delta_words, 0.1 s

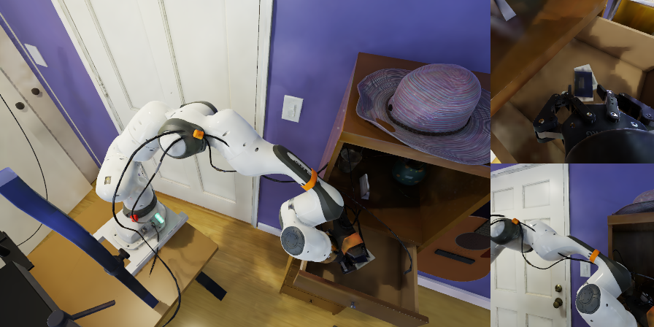R 353 868 334, 68 71 18, 25 0 -97, 64. Camera 404, 0 76 65, 100 0 0

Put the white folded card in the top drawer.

R left 5 up 17 near 2 tipaway 0
